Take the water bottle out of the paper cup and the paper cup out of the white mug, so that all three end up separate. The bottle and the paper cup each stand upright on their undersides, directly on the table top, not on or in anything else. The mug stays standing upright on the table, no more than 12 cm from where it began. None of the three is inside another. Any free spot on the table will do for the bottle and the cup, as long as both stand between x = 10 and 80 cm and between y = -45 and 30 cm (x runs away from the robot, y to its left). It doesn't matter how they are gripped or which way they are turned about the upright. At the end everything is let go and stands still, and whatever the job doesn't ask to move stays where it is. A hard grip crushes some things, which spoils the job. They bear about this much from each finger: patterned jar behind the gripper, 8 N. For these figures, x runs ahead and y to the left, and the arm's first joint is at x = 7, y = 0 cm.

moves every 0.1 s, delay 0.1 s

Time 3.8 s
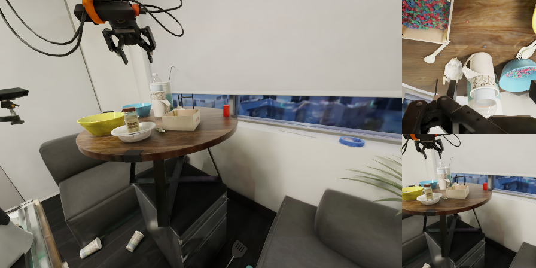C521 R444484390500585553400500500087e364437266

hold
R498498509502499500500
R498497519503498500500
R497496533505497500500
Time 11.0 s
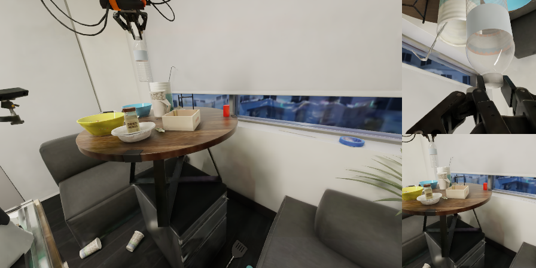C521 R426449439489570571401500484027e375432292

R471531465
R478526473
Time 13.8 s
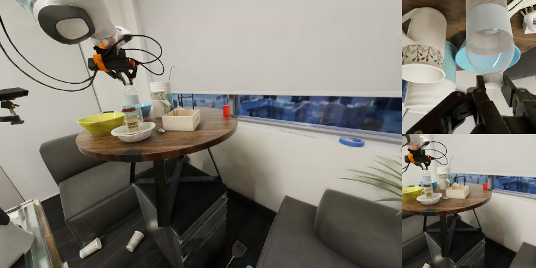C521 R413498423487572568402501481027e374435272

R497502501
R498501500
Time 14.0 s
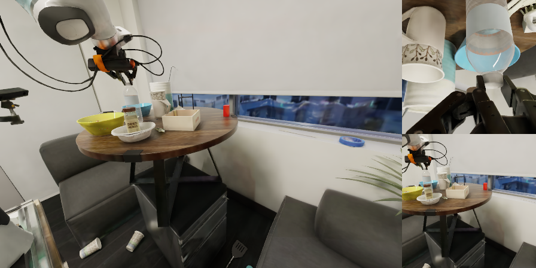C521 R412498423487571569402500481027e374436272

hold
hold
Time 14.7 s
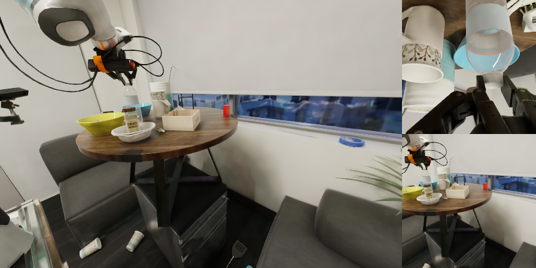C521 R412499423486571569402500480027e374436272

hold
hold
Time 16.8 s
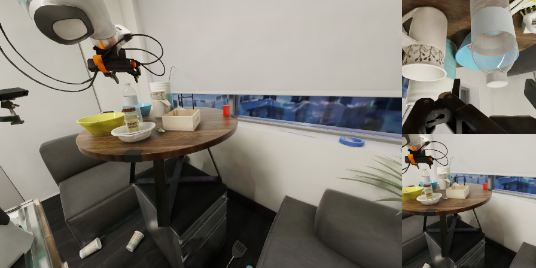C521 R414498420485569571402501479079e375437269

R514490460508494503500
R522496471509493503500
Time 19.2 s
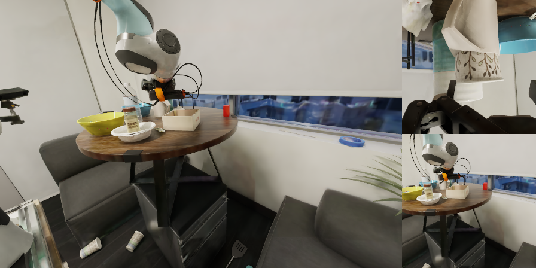C521 R443510432460541582410497457087e411446282

R506496510499501496500
R507494508499501496500
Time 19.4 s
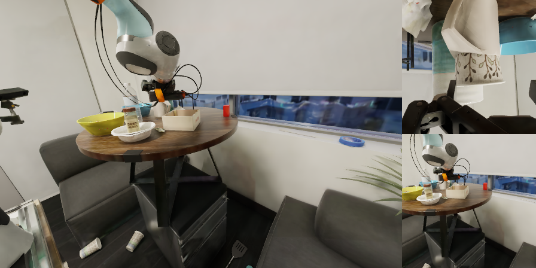C521 R442510433460542582410497457087e411446283

R509493506499502496500
R509493505499502496500
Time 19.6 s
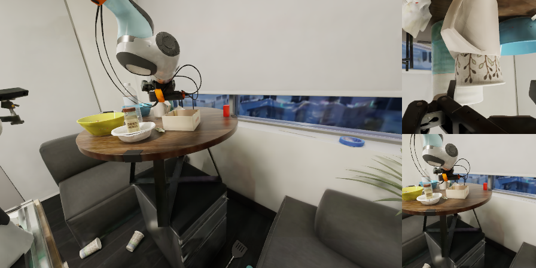C521 R442511433460542582410497457087e412446283

R508493505499502496500
R506495505499501496500
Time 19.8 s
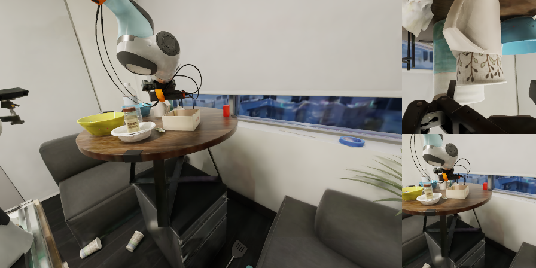C521 R443510433461541582409498458087e412446283

R504497504498501497500
R501499503
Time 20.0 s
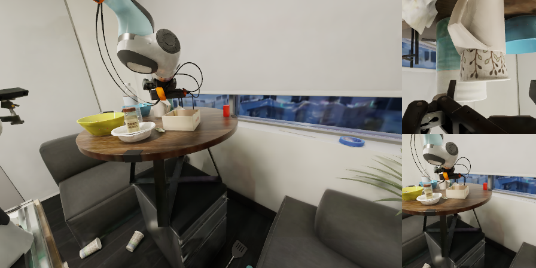C521 R444509434462542582409499458087e411446284

hold
hold
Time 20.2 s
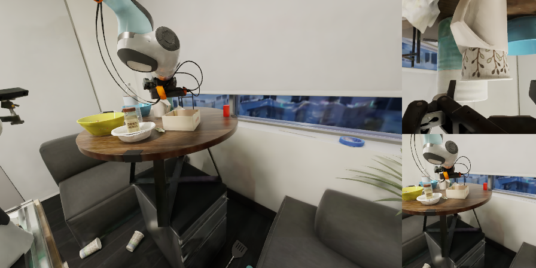C521 R444509435463544582409501458087e410445285

hold
hold
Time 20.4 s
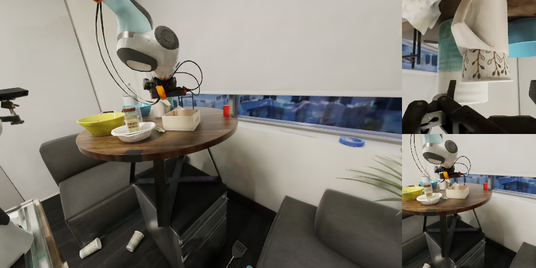C521 R444509435463545582409501458087e409444286

hold
R500499499
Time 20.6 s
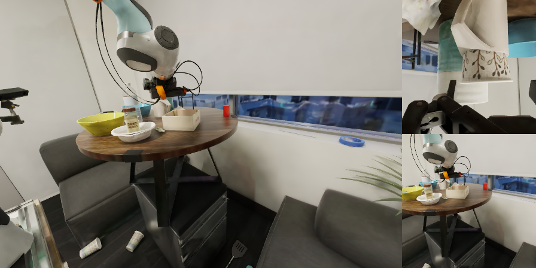C521 R444509435463545581409501459087e409444286

R500499499
hold
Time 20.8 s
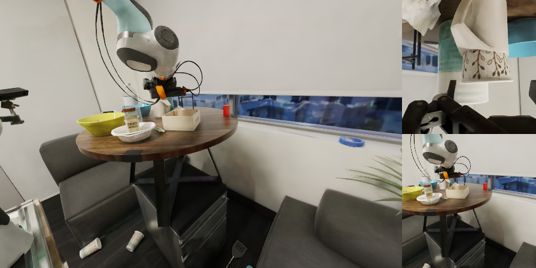C521 R444509435463545581409500459087e409444286

R500499499
R500499499
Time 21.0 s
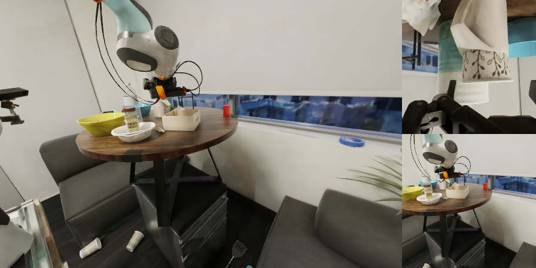C521 R444509435463545582409500459087e409444286

R500499499
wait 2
R499499499
R498499499
R498499499
R498499499
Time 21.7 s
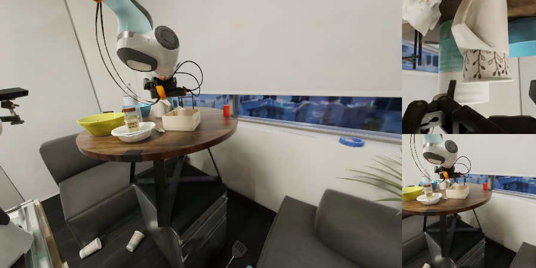C521 R444509435463545582409500459087e409444286

R498499499
R498500500
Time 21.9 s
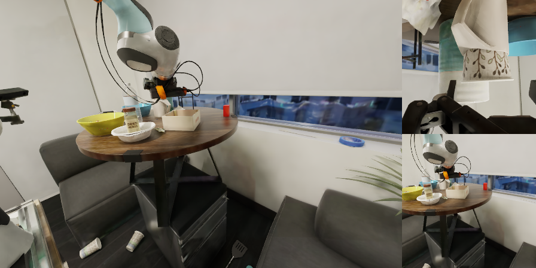C521 R444509435463544582409500459087e410445286

R498501500
R498501500
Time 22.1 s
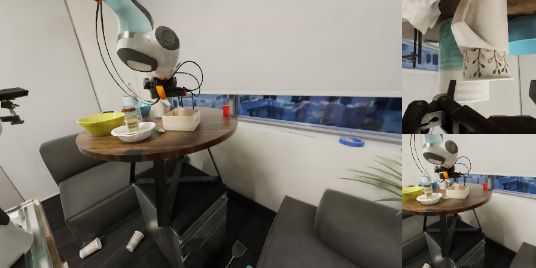C521 R444509435463543582409499459087e410445285

R498501499
R499501499
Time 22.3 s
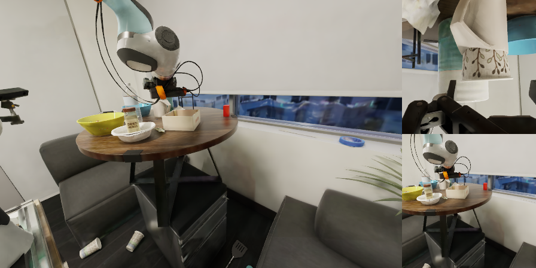C521 R444509435463543582409499459087e410445285

hold
hold
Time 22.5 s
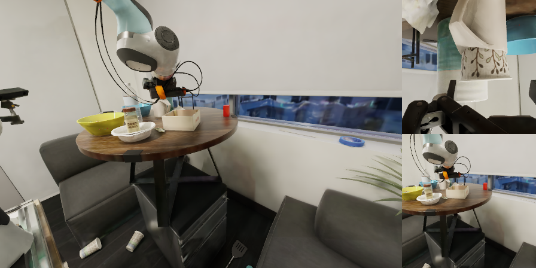C521 R444509435463543582409499459087e410445285

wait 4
R498507510
R495513520
R491518531
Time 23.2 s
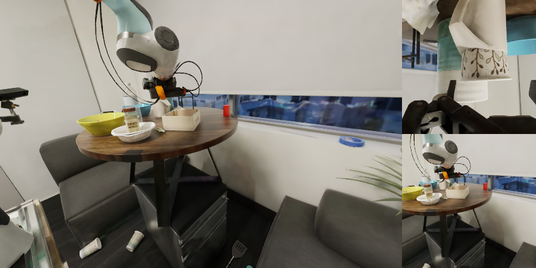C521 R444509435463544582409499459087e410445286

R488521539
R488518541
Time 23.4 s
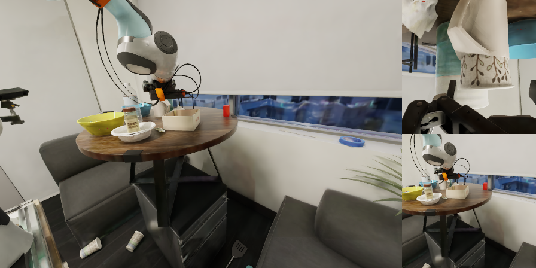C521 R442512438463545581409500459087e412446288

R490515540
R496509532503500501500
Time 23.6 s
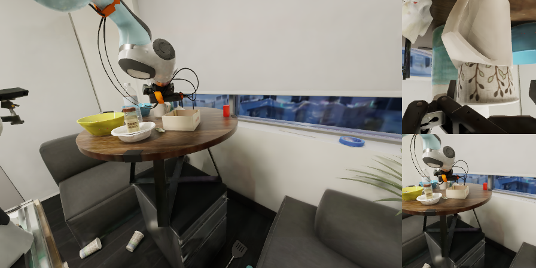C521 R438516444463546581409500458087e414447293

R500504525503500501500
R504499516503501501500
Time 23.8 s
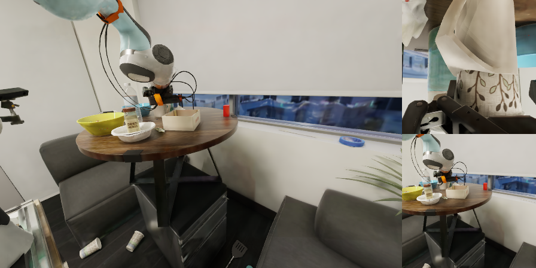C521 R436519448463546580409500458087e416448296

R506496510503501501500
R506495507503501501500
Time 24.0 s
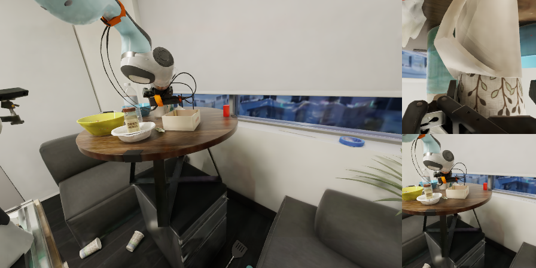C521 R435519449462546581409499458087e418449297

R506495506
R506495506502501500493
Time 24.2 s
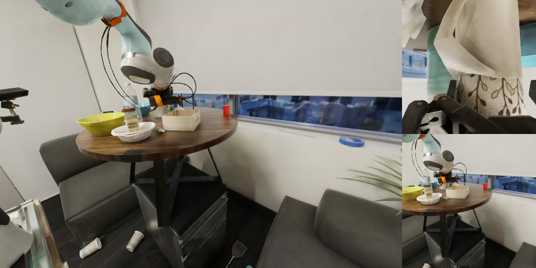C521 R435519449462545581409499458087e418449297

R506495506502501500493
R506495506502501500493
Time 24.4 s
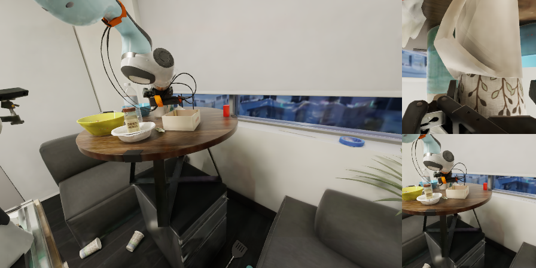C521 R436519449462545581409499458084e418450297

R505495506
R504495506
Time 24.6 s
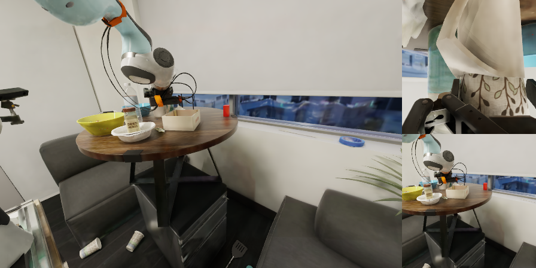C521 R436519450463545581409499458080e418450297

R503496505
R502498504
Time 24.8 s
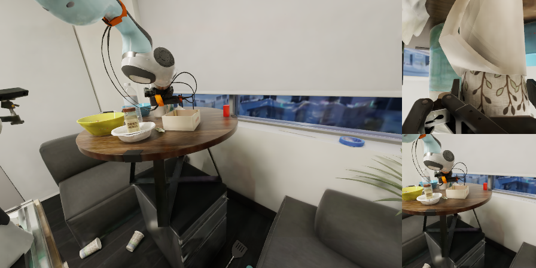C521 R436519450463545581409500459080e418450297

R501499503
hold
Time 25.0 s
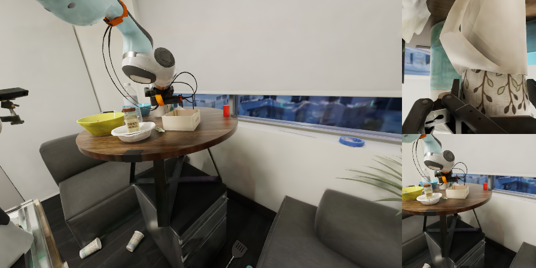C521 R437518451463544582409500459080e419450297

hold
R500495499
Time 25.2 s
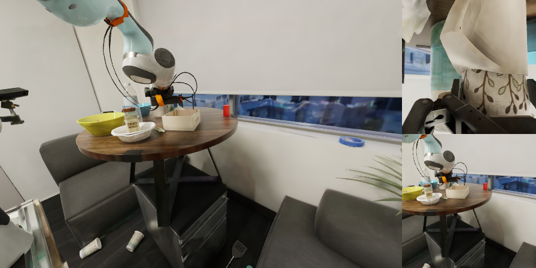C521 R437518451463544582409500459080e419450297

R500490499
R499478499
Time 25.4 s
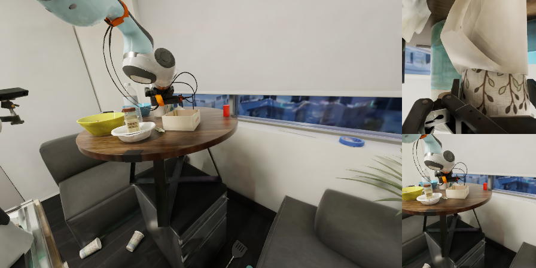C521 R437518451463544582409500459080e419450297

R498468498
R497453497
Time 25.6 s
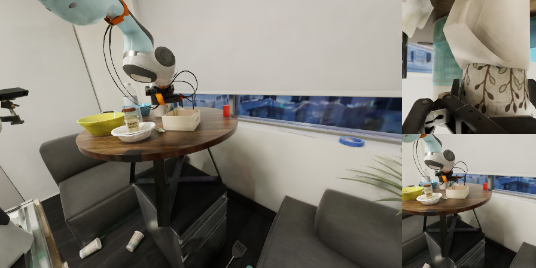C521 R437515452463543583409501459080e418450297

R496443494
R496444492496499499500
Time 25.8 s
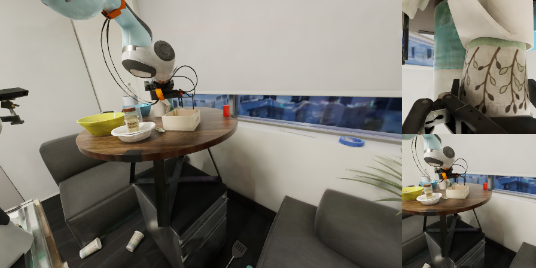C521 R438508453463540584409501460080e418449296

R496451490494499498500
R494475490492499497500
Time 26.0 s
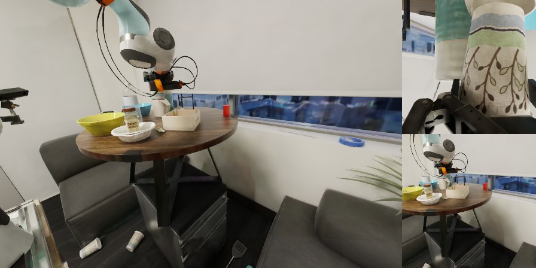C521 R438496453463536585409501460080e415448294

R492496491490499497500
R491511492490499497500
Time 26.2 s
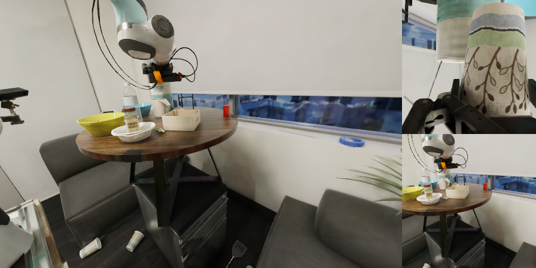C521 R439489453463536586408501460080e413446293

R491516492490498498500
R492515492491498498500
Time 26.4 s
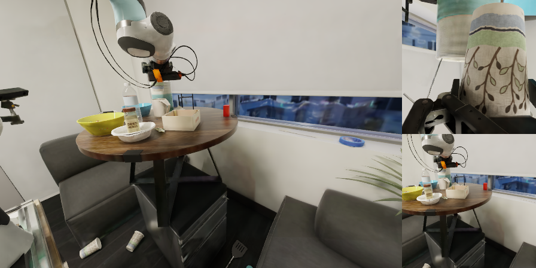C521 R439489453463536586408501460080e412445293

R492515492491498498500
R495514493492500498500
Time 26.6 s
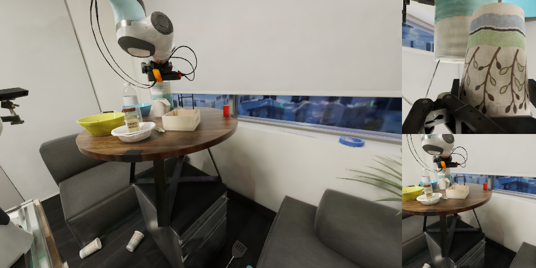C521 R438489452462538584409501459080e411445293

R496511495494500498500
R497508497496501498500
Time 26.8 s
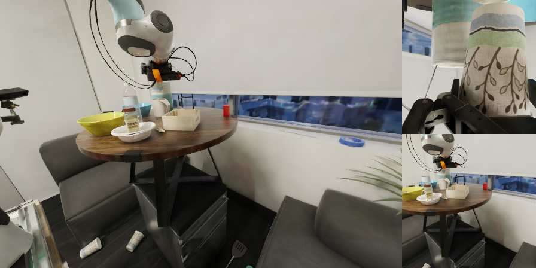C521 R437491451462541583409500458080e410444294

R498503499
hold
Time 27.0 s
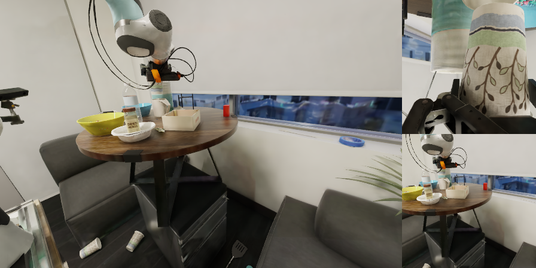C521 R437493451463544582409500459080e408443295

R500497501
R501497501
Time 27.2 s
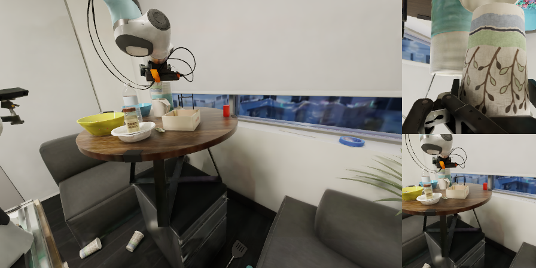C521 R436493451463545581409500459080e407442295

R501497501
R501497501
R500497501
R500497501
R500497501
R500497501
R500497501
R500497501
R499497501
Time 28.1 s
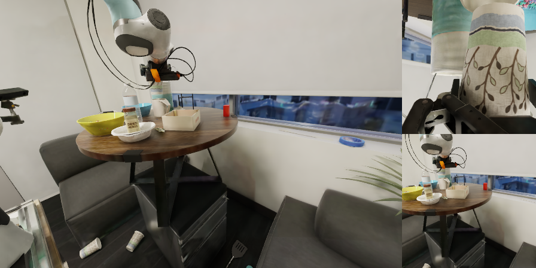C521 R437493451464545582409500459080e407442295

R499498501
hold
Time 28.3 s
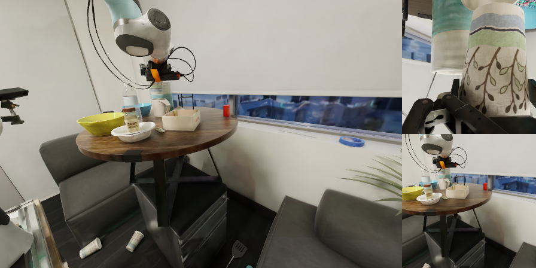C521 R437493451463544582409500459080e408442294

hold
hold
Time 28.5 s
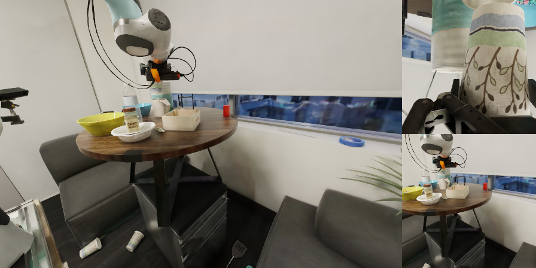C521 R437492451463543582409500459080e408443294

R499502501
R499502501
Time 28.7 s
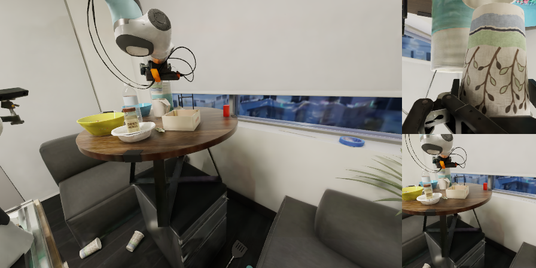C521 R437492451463543582409500459080e408443294

R504502492499501499500
R508502483499503500500
R515502469499506500500
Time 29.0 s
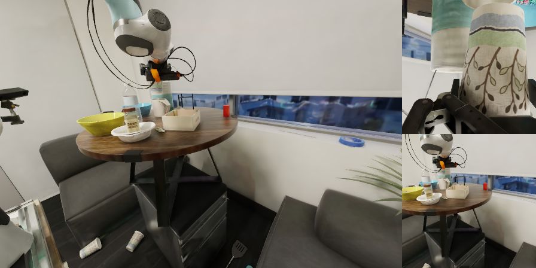C521 R437492450463543582409500459080e408443293

R519502458499509500500
R518502459500508501500
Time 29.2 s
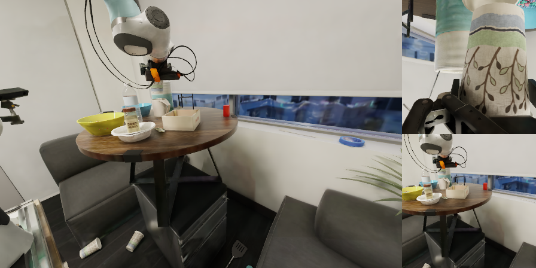C521 R439492447466544583407501462080e407442291

R517503457500509501500
R516504456500509502500
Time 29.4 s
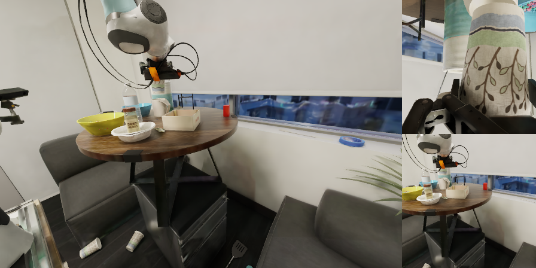C521 R443492441471544585406502467080e405442285

R514506459499508502500
R514507457499508502500
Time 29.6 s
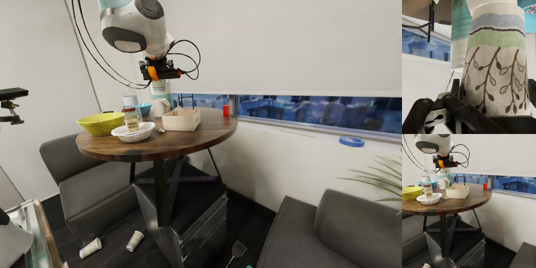C521 R446491435475543587404503471080e403442280

R515508455498509503500
R513509459498508503500
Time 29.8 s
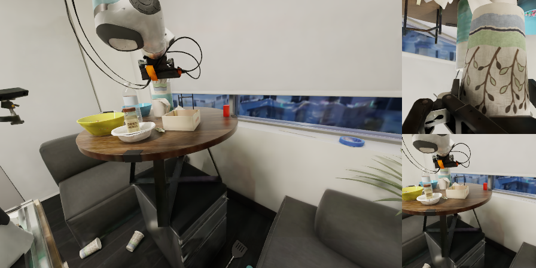C521 R449491429479543588403503475080e402443275

R513510457498509504500
R513511456498509504500
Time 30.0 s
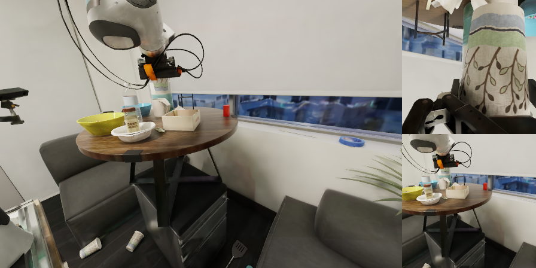C521 R452490423483542589402504479080e399443270

R512512459497509504500
R512513457497509504500
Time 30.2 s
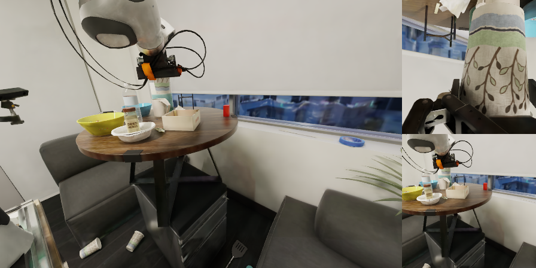C521 R455490417487542590401504484080e397444265

R513513456497510505500
R512514459497509505500
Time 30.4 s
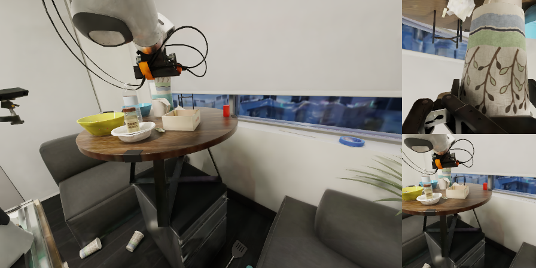C521 R458490411491542590401504488080e394445261

R513515457497509505500
R513516456497510505500
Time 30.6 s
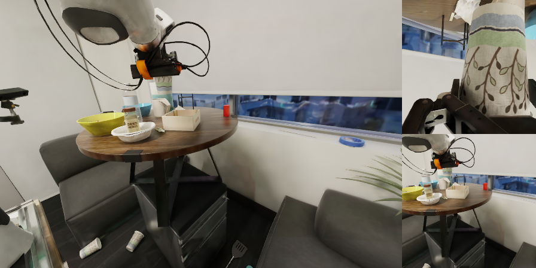C521 R461489405495542591400504492080e391446258

R512516460497509505500
R512516458498510505500
